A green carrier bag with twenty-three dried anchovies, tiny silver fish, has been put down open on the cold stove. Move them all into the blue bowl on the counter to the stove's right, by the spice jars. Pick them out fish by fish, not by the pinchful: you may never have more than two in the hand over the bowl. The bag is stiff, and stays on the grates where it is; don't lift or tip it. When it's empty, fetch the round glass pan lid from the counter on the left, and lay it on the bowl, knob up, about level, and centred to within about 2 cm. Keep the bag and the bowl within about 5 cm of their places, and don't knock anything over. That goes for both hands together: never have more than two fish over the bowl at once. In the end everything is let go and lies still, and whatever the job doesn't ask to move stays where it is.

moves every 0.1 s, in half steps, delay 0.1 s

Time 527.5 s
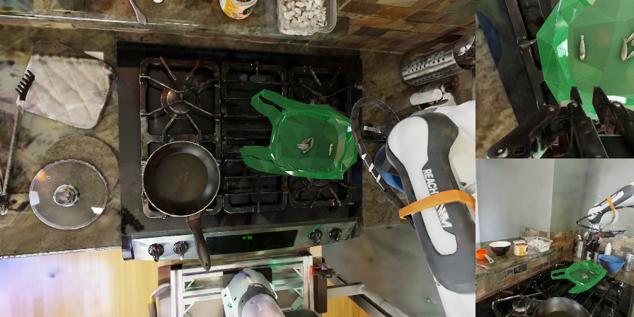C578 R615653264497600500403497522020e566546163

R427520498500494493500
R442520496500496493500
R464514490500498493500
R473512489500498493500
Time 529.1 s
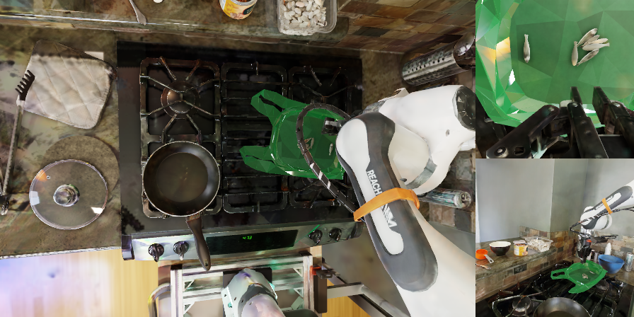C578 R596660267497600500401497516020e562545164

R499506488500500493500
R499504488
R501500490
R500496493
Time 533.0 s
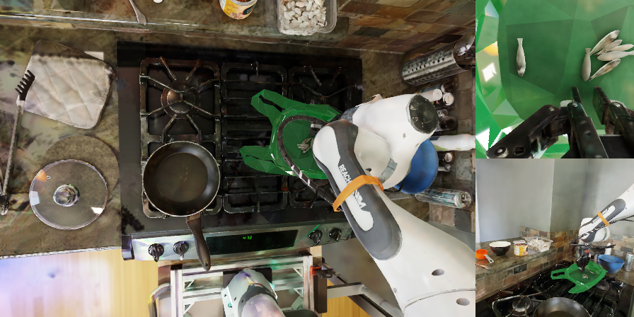C578 R597676267500600500401500516020e565549171

R498506494
R498506494
R499506496
R499504498
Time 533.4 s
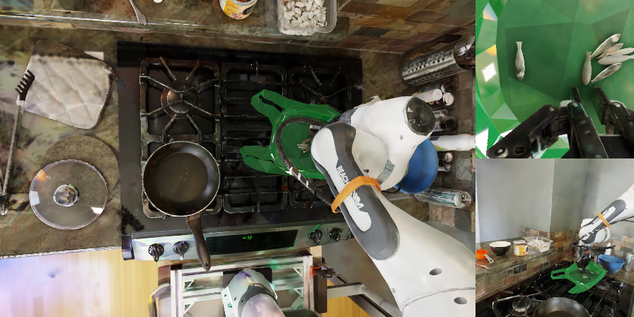C578 R596677267500600500401500516020e565549171

R499502491
R498502487
R498502487
R498498482
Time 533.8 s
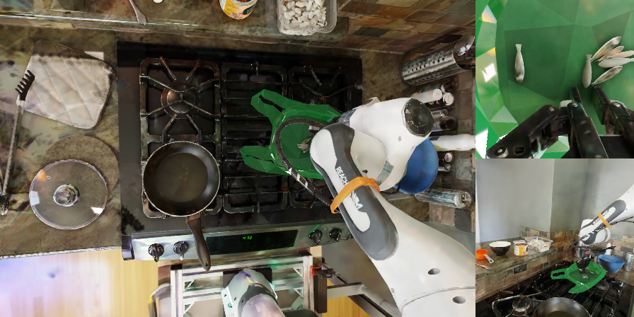C578 R596678266500600500401500516020e565549171

R496498476
R496498476
R496498472
R494500470
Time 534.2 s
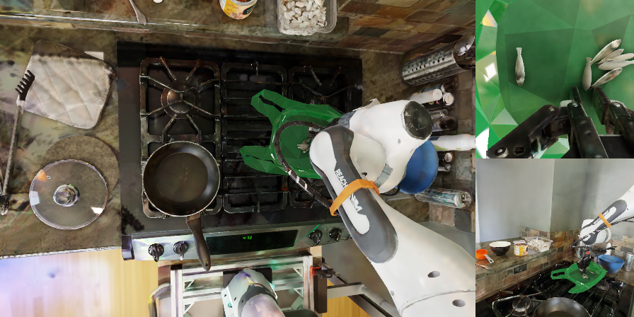C578 R596678265500600500401500516020e564548170

R494500473
R494500477
R497500481
R496500483
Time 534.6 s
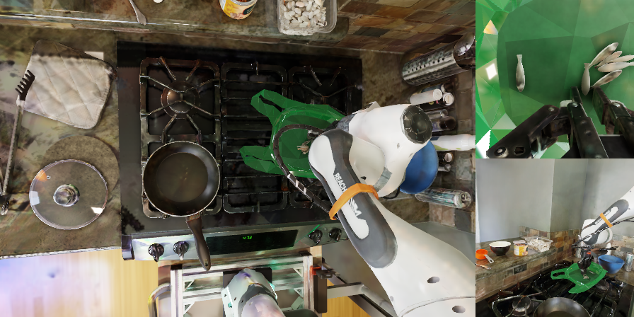C578 R596677264500600500401500516020e564548169

R497500485
R497500485
R498500487
R498500489
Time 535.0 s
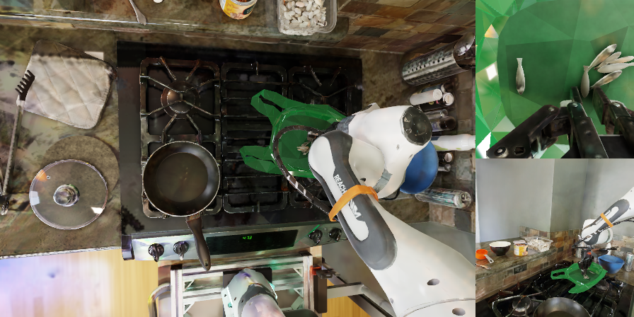C578 R596677263500600500401500516020e564547168

R498500494
hold
hold
hold
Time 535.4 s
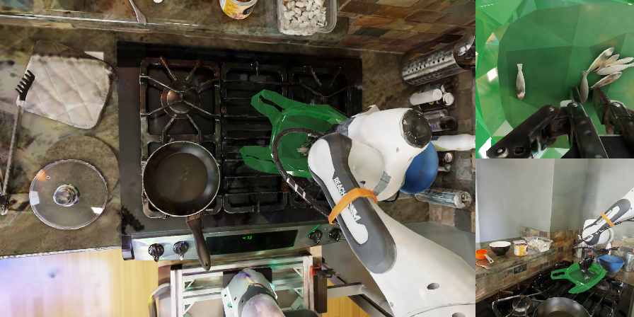C578 R596677262500600500401500516020e563547167

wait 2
R501500502498500501480
R501500502498500501480
R501500502498500501483
R501500502498500501492
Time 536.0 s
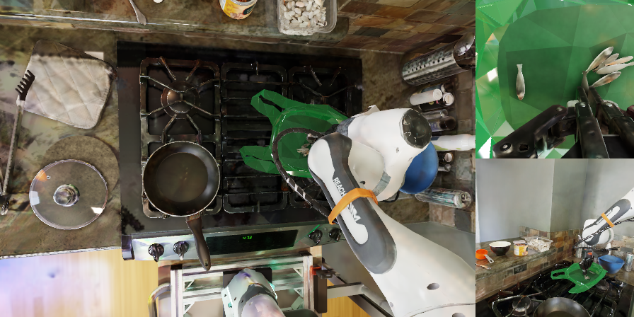C578 R596677262500600500401500516007e563547167

R501500502498500501493
R501500502498500501494
R501500502498500501494
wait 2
R501500504
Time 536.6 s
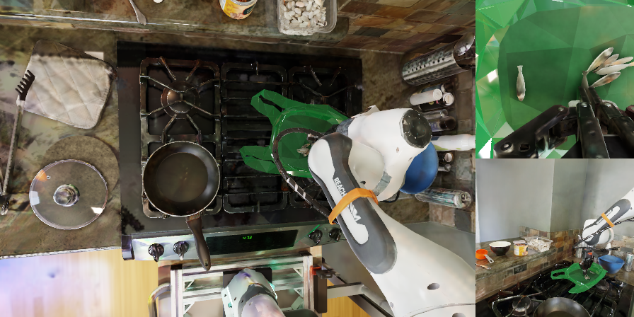C578 R596677261500600499401500516006e563547167

R499500506
R500492507
R500482507
R499458506
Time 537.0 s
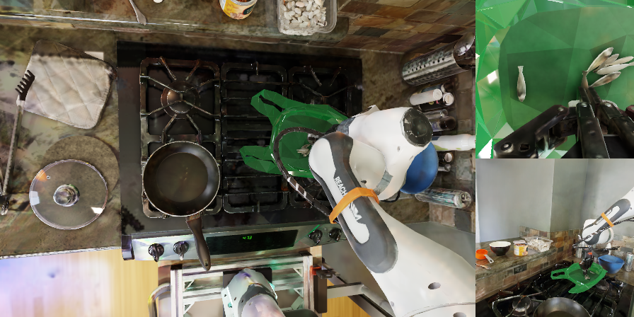C578 R596677261500600499401500516006e563547167

R499438506
R507410500
R514388496
R533384488
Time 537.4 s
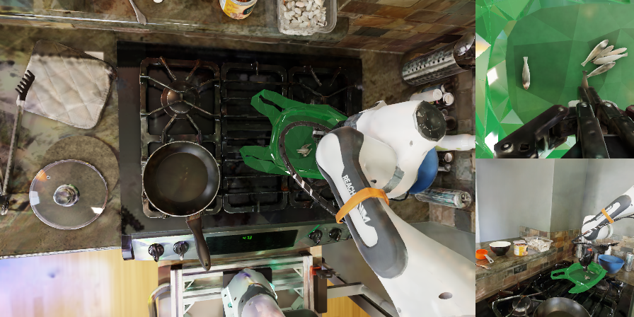C578 R597670262500600498401500516006e563546165

R547388483
R538424484
R519456489
R501482494
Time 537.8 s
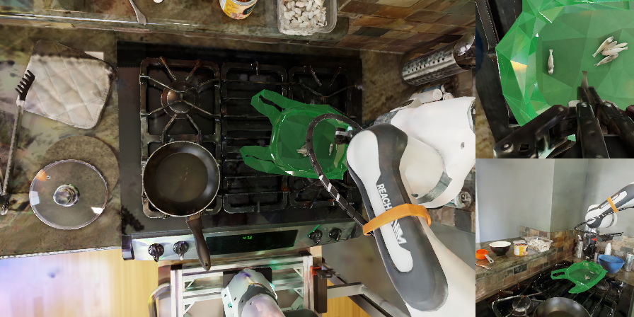C578 R603656261501600498401501516006e561544159

R492494498
R490496499
R491496501
R493496500
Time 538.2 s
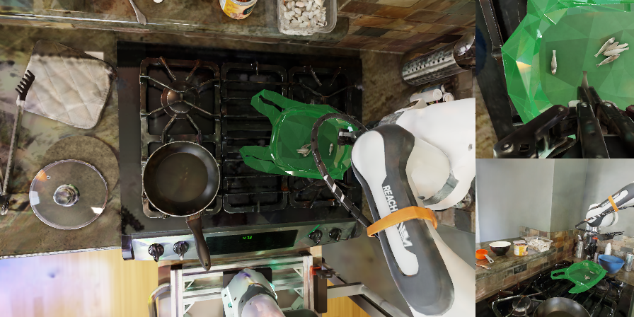C578 R604655260500600498401501516006e561544159

R493496500
R494496499
R496496498
R498498497
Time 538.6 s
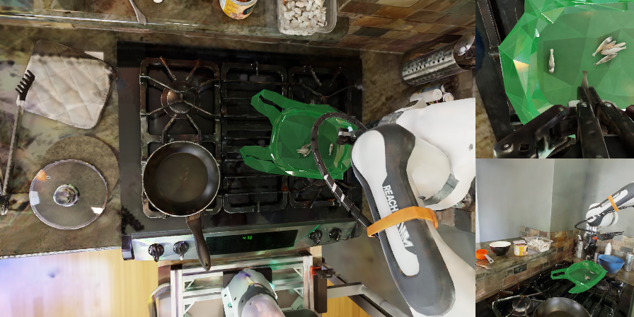C578 R603655261500600499401500516006e561544158

hold
R499502496
hold
hold
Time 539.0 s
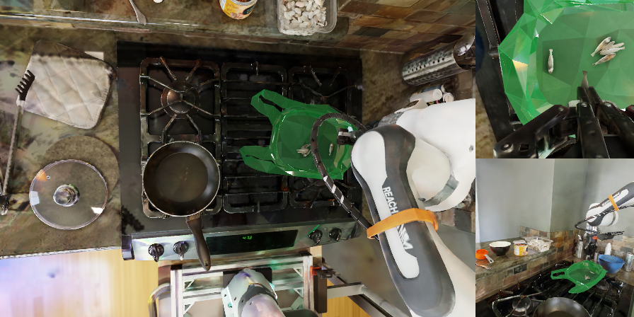C578 R603654260500600499401500516006e561543158

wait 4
R514498500502506499494
R529496497502510499494
R556494494502516499494
R578492491502520499494
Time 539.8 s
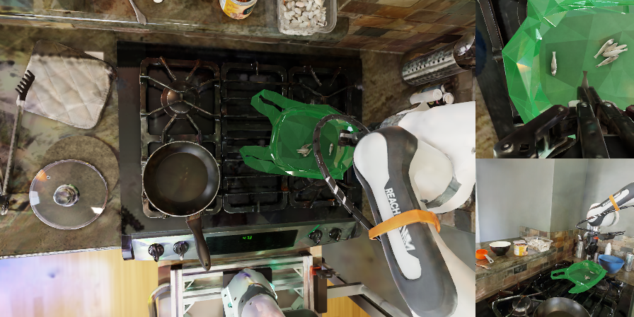C578 R605654259500600499402500518006e561543158

R594492493502522499494
R602492494500522500494
R604496498500522500494
R604500500498520501494
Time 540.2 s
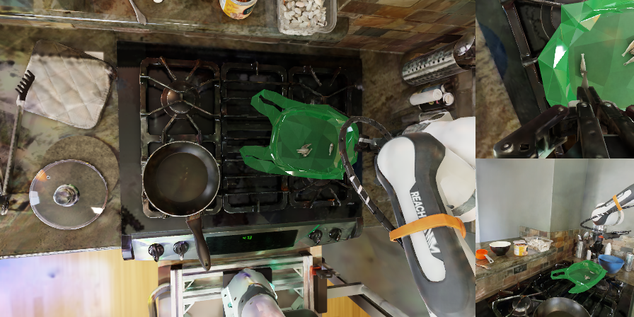C578 R617652256500600500404500527006e563543157

R602504501497520502494
R605506502497520502494
R604508500495518503494
R605508499495518503494
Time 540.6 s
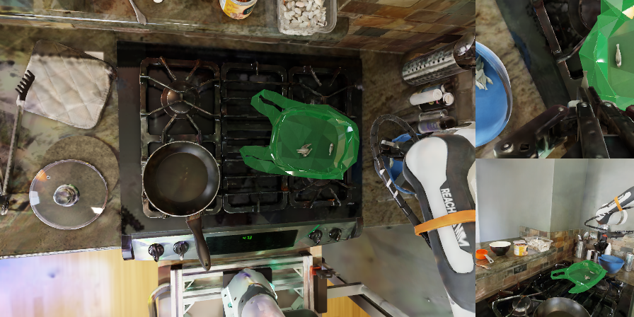C578 R632652253501600501407501537006e567545159

R605506499495518503494
R605506499495518503494
R607506498496518505494
R607508498496518505494
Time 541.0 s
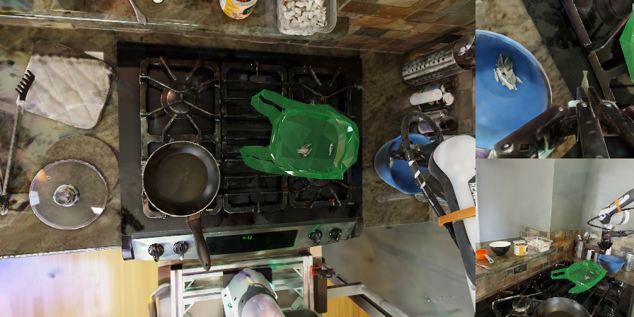C578 R646651251501600501411501546006e572547163

R607512498496518505494
R607516498495518503494
R605528499495516503494
R603538499497516502494
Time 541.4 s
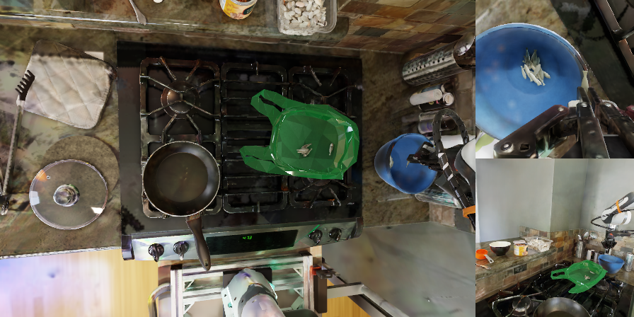C578 R660652249501600501416500554006e577550167

R594556500498518504494
R587570500496518505494
R573586504497514502494
R563596508497512502494
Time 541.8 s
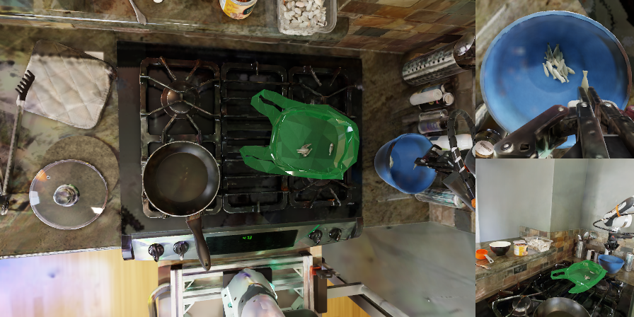C578 R672658246500600501421500561006e584555172

R548602514498508501494
R536596514
R529580514
R523568513
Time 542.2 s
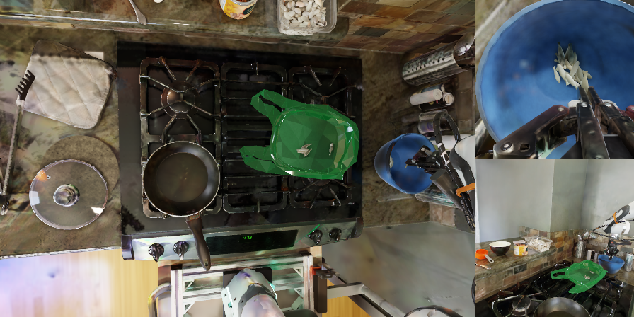C578 R676671246499600499423500564006e589560176

R521556513
R518548512
R517544511
R515540512
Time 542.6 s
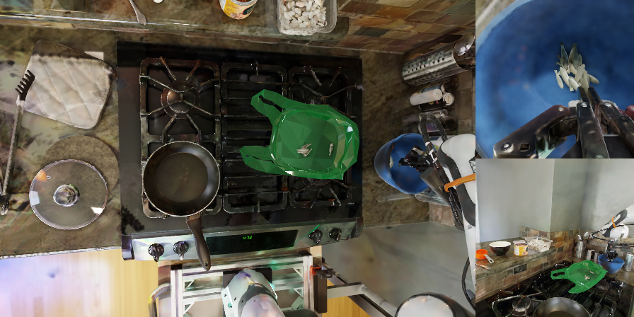C578 R677678246500600499423500564006e591563179

R514538510
R514534510
R512534511
R512534511
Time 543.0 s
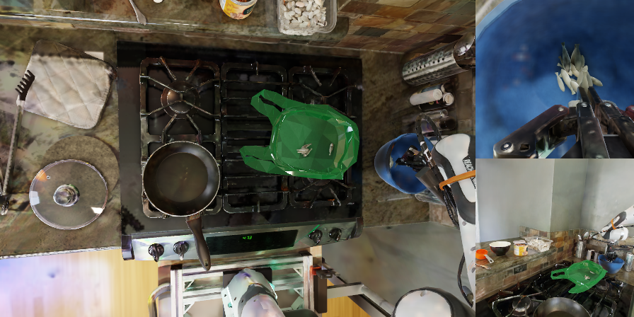C578 R677681246500600499423501564006e592565180

R511532509
R511528509
R513524508
R511520509503500501514
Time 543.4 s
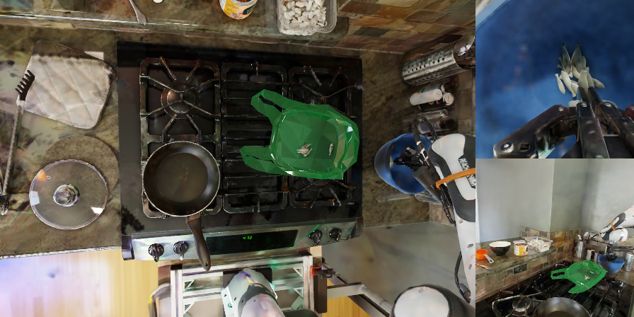C578 R677683246500600499423501564006e592565180

R511518509503500501514
R511516509503500501514
R510518508501500502505
R509516506
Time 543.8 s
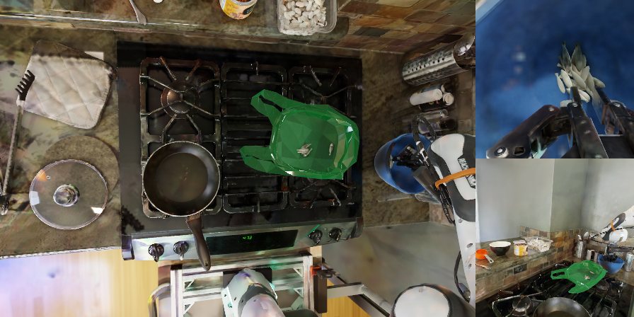C578 R678684247500600499423500564020e593566181

R509512506
R509506506
R505500504
R501496502
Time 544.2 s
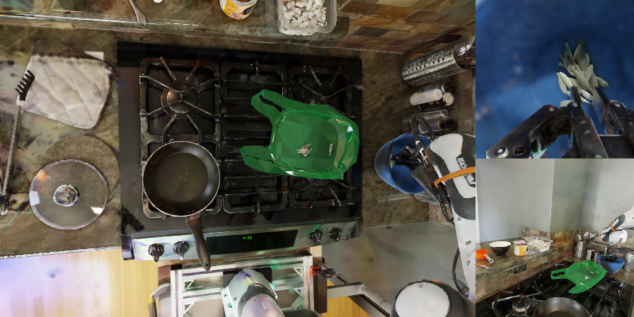C578 R679686247499600500424500565020e594567181

R500496500
R498496497
R497498495
R497498495
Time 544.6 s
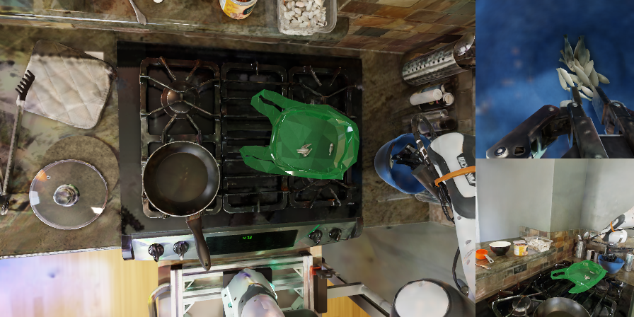C578 R679685248500600500423500564020e595568181

R497498495
R497498495
R497498495
R497498495
R497498495
R497498495
R498498497
R498498497
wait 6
R499484498
R499470498
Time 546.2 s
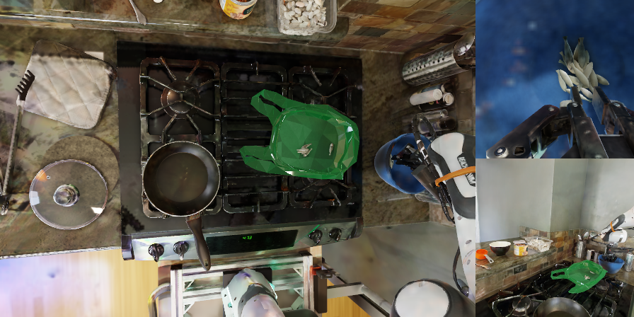C578 R679685248499600500423500564020e594567181

R499430498
R499396498
R489372502499504498500
R480362506501508497500
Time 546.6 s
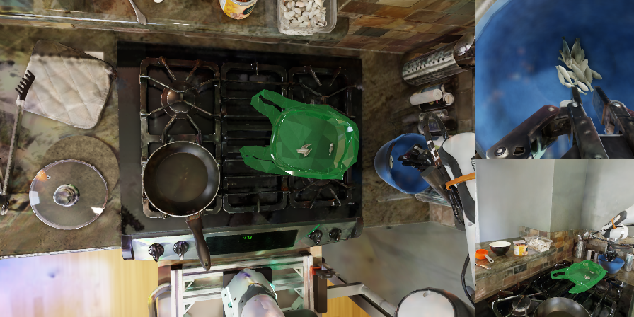C578 R679676247499600500423499564020e592564179

R462382508499514498500
R447406511499518498500
R432436514499520498500
R420456513499522498500
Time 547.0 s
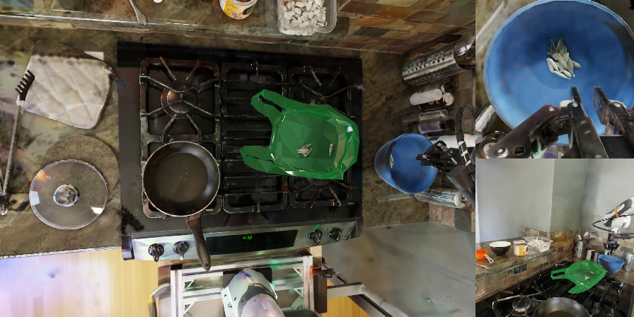C578 R674657248499600501426499567020e586557173

R408476511496522498500
R402488508496522498500
R399496507499522498500
R399502510499522498500
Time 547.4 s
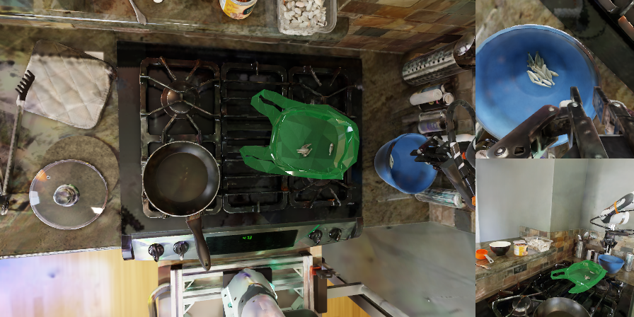C578 R661652251498600500432499574020e580552170

R401504511501522497500
R404504514501522494500
R405506516503520493500
R403506517503520493500
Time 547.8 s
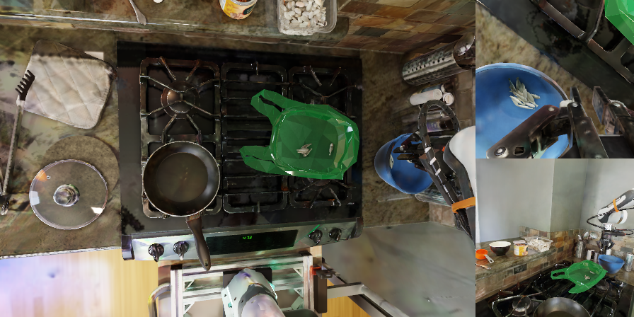C578 R646652252497600498439500580020e574549167

R403506517504522495500
R404504518504522495500
R406504517504522495500
R407504519506522494500
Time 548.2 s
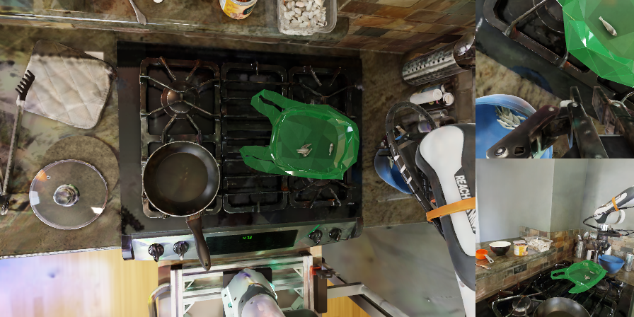C578 R631652255497600498446500584020e568546163

R407506519506522494500
R407508519504522495500
R409512518504522495500
R414516519504522495500
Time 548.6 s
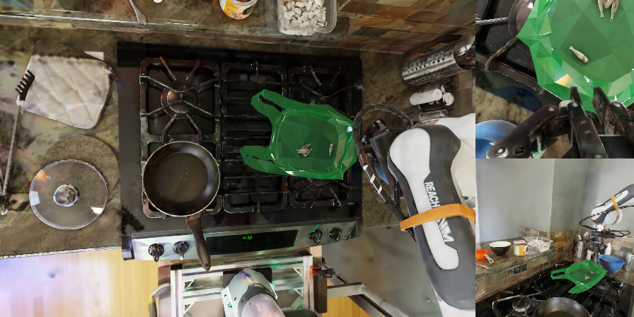C578 R616653257497600498454501589020e564544160

R438516515504516495500
R448518513504514495500
R457520515506514494500
R461520514506514494500
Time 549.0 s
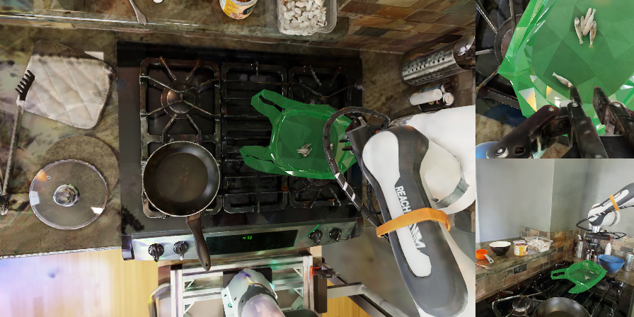C578 R606655258497600498460501592020e562544158

R462520516504512495500
R473514513504510495500
R480512513505508497500
R484512513505508497500
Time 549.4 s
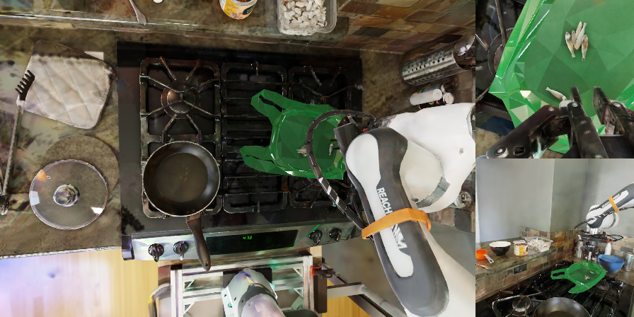C578 R601657258498600497463502593020e561543158

R484512513505508497500
R483514514505506497500
R481514515505506497500
R480514516505506497500
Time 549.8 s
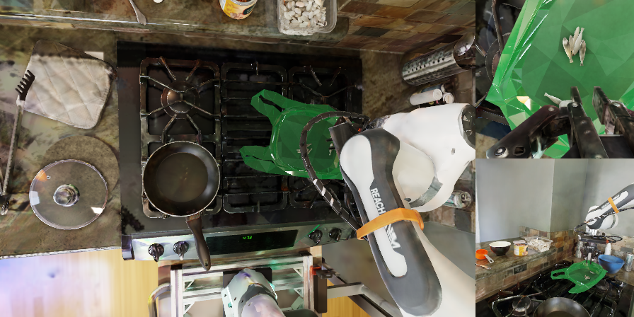C578 R599659259498600497465502594020e560543158

R486512514505506497500
R491510516505506497500
R496506515505504497500
R497506514505504497500
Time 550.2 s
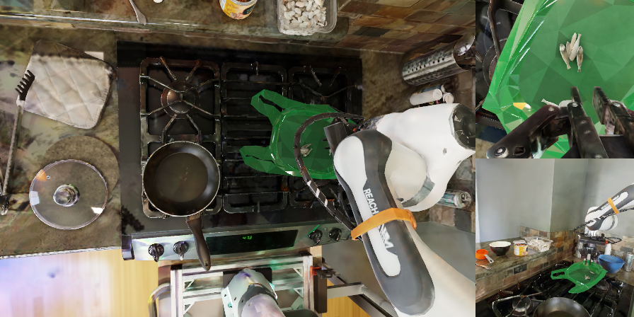C578 R597660259498600498465502594020e560543158

R497504514505504497500
R497504514505504497500
R498504511503504498500
R498504508
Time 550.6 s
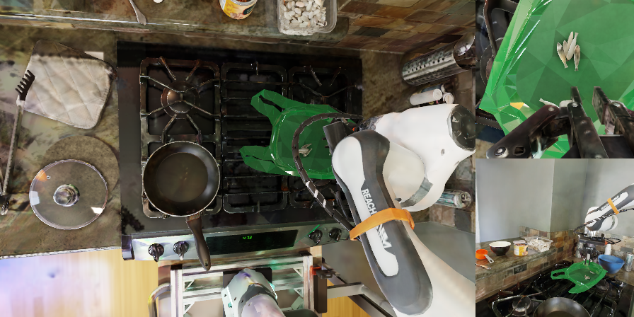C578 R597660260499600499466500594020e560543158

R501502504
hold
hold
hold
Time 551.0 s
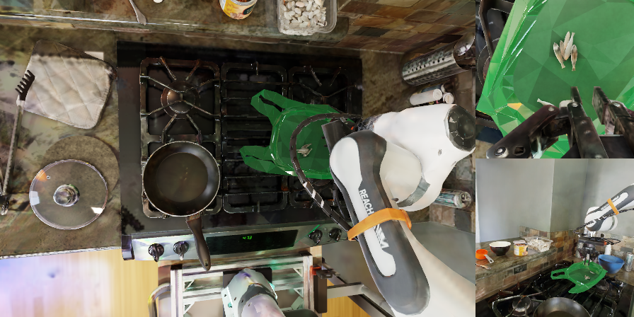C578 R596660260499600500467500594020e560543158

R500516500500494500500
R498528501500488500500
R497552502500482500500
R497568502500478500500
R498558501500482500500
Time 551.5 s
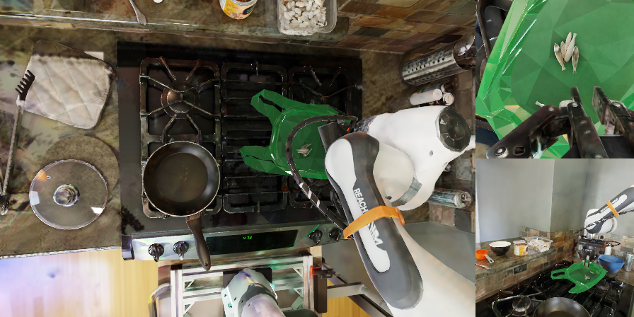C578 R596664260500600500464500593020e560544160

R501546502498480501500
R501532502500478500500
R502532503500482500500
R501536502500488500500
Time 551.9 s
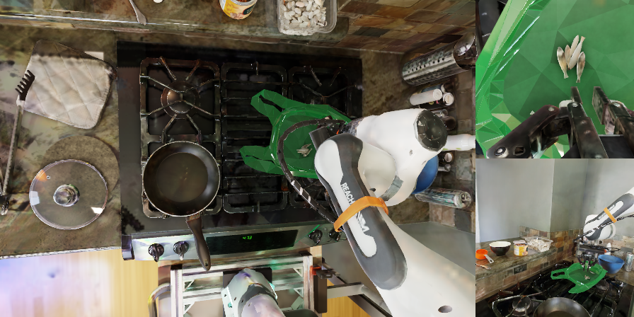C578 R596671260500600500457500590020e562545164

R501532502501492502500
R501522502499494503500
R501512502
R501504502
